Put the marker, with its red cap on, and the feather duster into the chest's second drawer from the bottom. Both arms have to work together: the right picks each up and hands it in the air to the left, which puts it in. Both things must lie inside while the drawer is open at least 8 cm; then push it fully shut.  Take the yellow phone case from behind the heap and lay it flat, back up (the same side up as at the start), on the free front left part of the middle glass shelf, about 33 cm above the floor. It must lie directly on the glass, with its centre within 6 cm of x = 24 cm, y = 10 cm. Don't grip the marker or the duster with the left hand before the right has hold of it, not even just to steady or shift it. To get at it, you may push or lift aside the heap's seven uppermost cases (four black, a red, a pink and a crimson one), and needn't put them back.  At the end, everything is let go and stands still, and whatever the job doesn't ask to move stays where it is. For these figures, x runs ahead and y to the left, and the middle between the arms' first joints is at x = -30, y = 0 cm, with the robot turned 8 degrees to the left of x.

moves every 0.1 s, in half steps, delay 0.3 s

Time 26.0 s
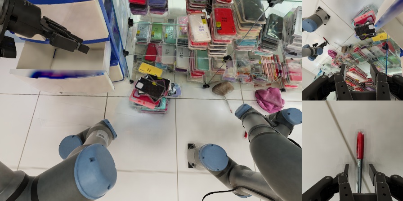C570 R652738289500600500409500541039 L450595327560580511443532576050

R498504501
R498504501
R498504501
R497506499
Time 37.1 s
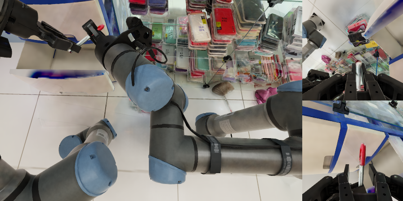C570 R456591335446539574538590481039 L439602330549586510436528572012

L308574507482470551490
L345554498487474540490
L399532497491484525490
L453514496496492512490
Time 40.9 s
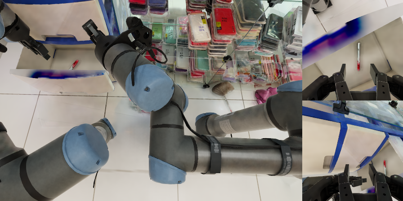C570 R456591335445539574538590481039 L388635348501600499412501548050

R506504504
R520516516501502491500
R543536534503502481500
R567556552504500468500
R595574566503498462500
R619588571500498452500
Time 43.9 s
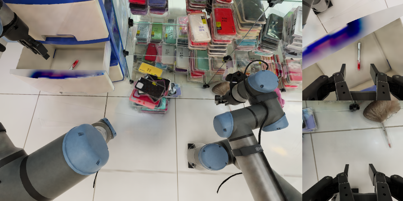C570 R590689313501600509600500493039 L388634348501600499412501548050

hold
R502502504
R506510515500496500500
R516522532497490499500
R526536547497484497500
R537550558495480498500
R549562564497478497500
R561576563495476498500
R572586557495474498500
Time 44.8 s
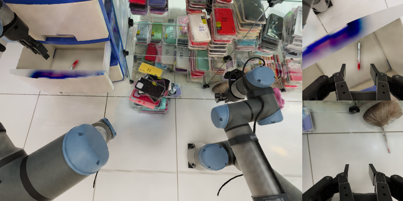C570 R592692317501600507600499498039 L388634348501600499412501548050

R581594548494472500500
R583600537494474500500
R583600526494476502500
R575592514496478502500
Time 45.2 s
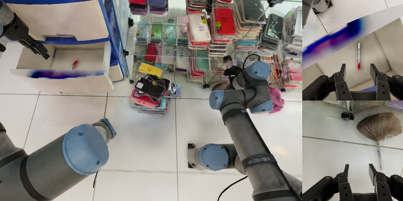C570 R604707330502600504599498516039 L388634348501600499412501548050

R565580505496482502500
R550562501498486501500
R532540499498492501500
R515516500
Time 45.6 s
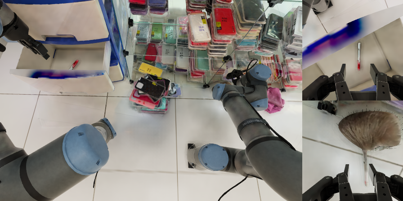C570 R617723334500600501596499529039 L388634348501600499412501548050

R503504501
hold
hold
hold
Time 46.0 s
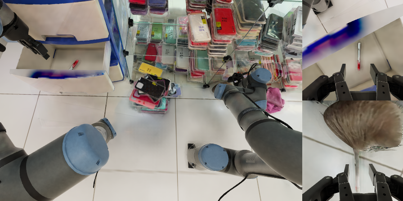C570 R624732334500600500594500535039 L388634348501600499412501548050

hold
R498514501
R496544500500496500500
R494556496500494500500
R496538495
R497512497
hold
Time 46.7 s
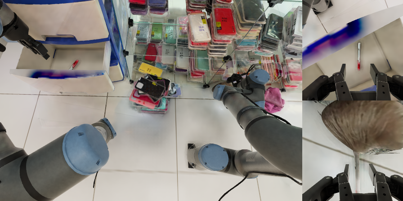C570 R624735334500600500593500536039 L388634348501600499412501548050

hold
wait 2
R502500499500500500460
R502498499500500500460
R500498500500500500462
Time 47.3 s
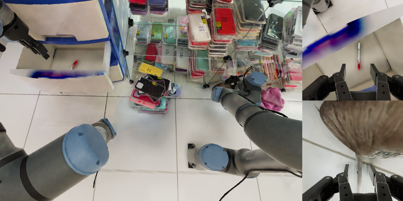C570 R623739334500600500593500538039 L388634348501600499412501548050

R500498500500500500478
R501498502500500500493
hold
hold
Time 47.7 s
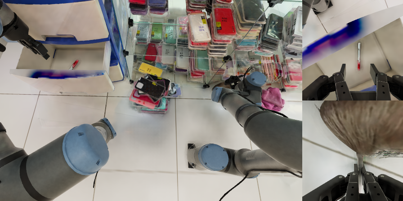C570 R623739334500600500593500538005 L388634348501600499412501548050

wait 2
L513496499503502497500
L547486493510508492500
L598472485518516481500
L645458474526524474500
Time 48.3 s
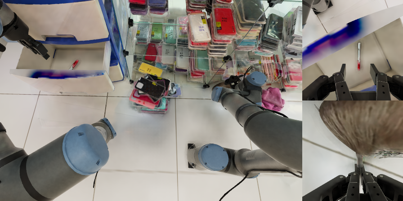C570 R623739334500600500593500538004 L388634348501600499413501548050

L680444463534530466500
L700432449538534462500
L706426437540536461500
L699422427541536463500
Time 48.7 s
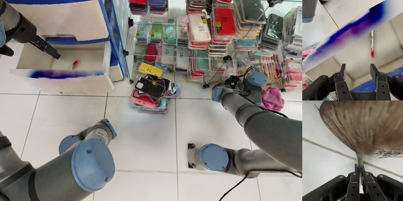C570 R623739334500600500593500538004 L407628345513598511419505558050

L683426423540534466500
L653432425535530470500
L617448438527524476500
L572466459517514484500
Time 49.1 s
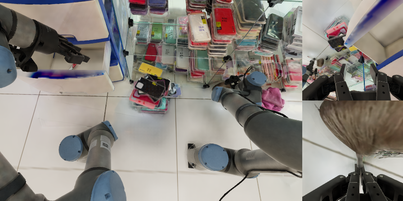C570 R623739334500600500593500538004 L444615333540587529435505576050

L533486480508506492500
L507498495
hold
hold
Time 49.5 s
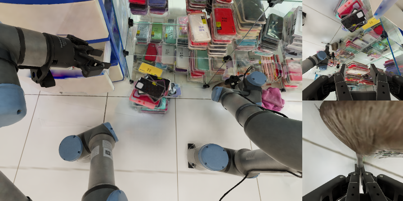C570 R623739334500600500593500538004 L463606324556575535446501584050

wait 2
R498488490
R496478480
R486450461500502500496
R476430447501506502496
R449414450504514505496
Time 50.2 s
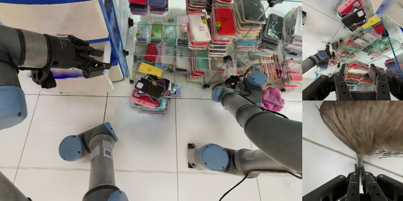C570 R623739334500600500593500538004 L464606323557574536447500584050

R429414460506520508496
R411418474506524508496
R406420479504524509496
R402424485504524509496
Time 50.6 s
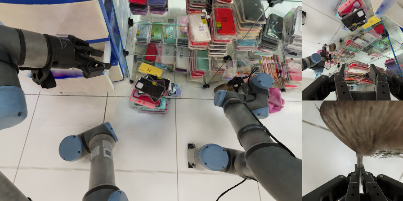C570 R617725325498600501595501533004 L464606323556574536446500584050

R401424487504524509496
R400424490506524508496
R398426491506524508496
R398428491506524508496
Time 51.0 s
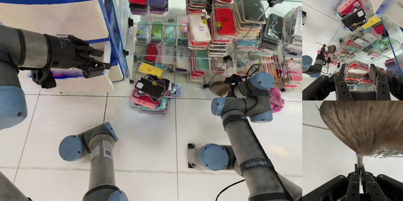C570 R600710321493600505598506518004 L464606323556574536446500584050

R397428493506526508496
R397426493506526508496
R398426495506524508496
R399426497506524508496
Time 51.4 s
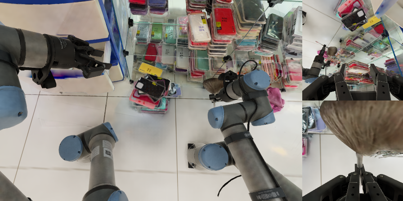C570 R582697319489599510599511503004 L464606323556574536446500584050

R400428499506524508496
R399426501506524508496
R399426503504524509496
R398426506504524509496
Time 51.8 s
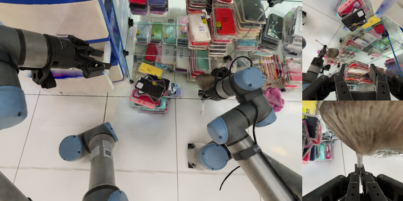C570 R563683319486598516598516487004 L464606323556574536446500584050

R399428508504526509496
R398428510506524508496
R400426514506524508496
R400428516506524508496
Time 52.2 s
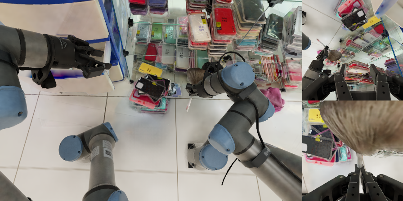C570 R545670319483596521594523473004 L464606323556574536446500584050

R401428518506526508496
R400428520506524508496
R401428522506524508496
R401428522504524509496
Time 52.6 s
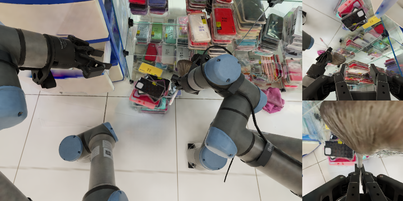C570 R527656322481594527587529460004 L464606323556574536446500584050

R401428522504526509496
R401426522506524508496
R402426524505524507496
R403424521505524507496
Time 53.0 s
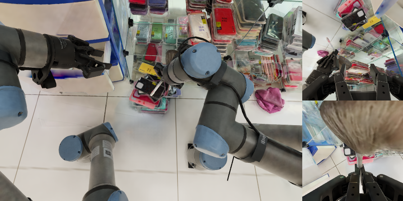C570 R509642326480592534578535448004 L464606323556574536446500584050

R405422521506524508496
R409418516506524508496
R413414515506524508496
R433406506502514506496
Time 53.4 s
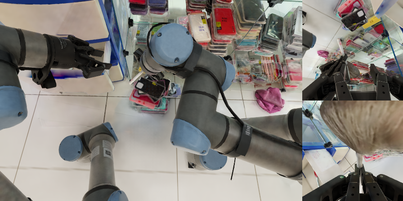C570 R493630330482590539568540439004 L464606323556574536446500584050

R451402497
R474422494
R482446493
R492478497
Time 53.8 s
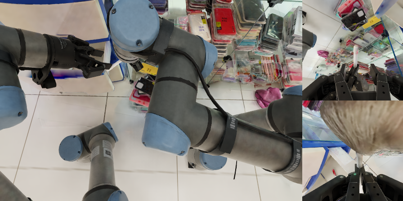C570 R478614332483588544557546432004 L464606323556574536446500584050

R495492498
hold
hold
hold
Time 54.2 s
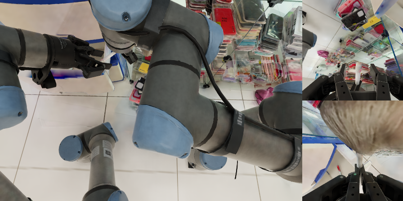C570 R474602331482588544557546432004 L464606323556574536446500584050

hold
L500498500500500500460
L500498500500500500460
L500498500500500500460
L500498500500500500469
L500498500500500500484
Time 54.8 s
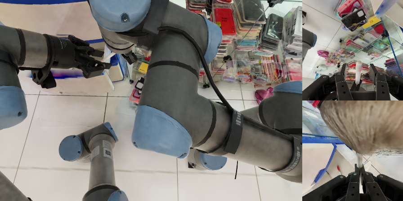C570 R474603331482588544557546432004 L464606323557574536446500584040

L500498500500500500493
hold
hold
R502500499499500498540
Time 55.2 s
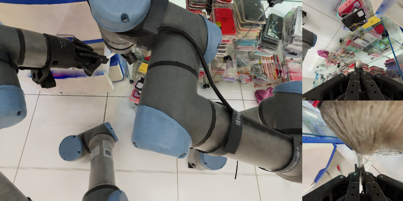C570 R474603331482588544557546432004 L464606323557574535446500584002

R502498499499500498540
R502498499500500500540
R500498500500500500540
R500498500500500500540
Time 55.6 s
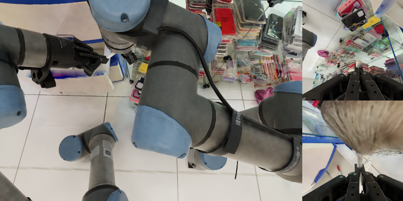C570 R474603331483588544557545432011 L464605323557574535446500584002

R500498500500500500528
R500500500500500500515
hold
hold
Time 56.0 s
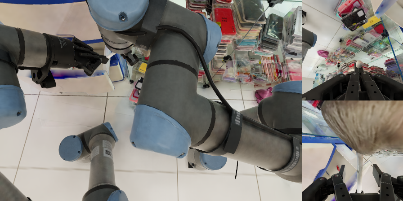C570 R474602331483588544557545432060 L464605323557574536446500584002

hold
hold
L491504504500502504498
L461510521500504515498
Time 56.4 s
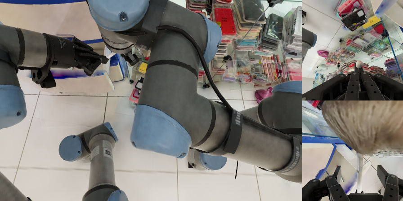C570 R474602331483588544557545432070 L464605323557574536446500584002

L419518545499510529498
L376524565496516541498
L341530576490524550498
L314532578486530556498
L298534576484534555498
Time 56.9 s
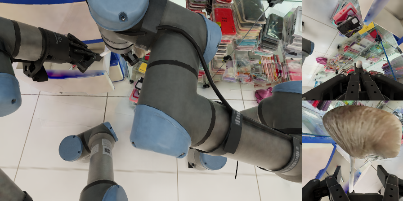C570 R474602331483588544557545432070 L455608328549581533450495587002

L292532568480536552498
L300528556476534545498
L323522544475532539498
L359516531479524528498
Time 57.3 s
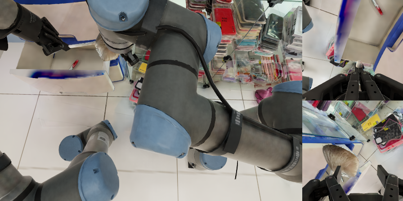C570 R474602331483588544557545432070 L421614341524595518471489595002

L410510518487516516498
L460504508494506507498
L490500502
hold
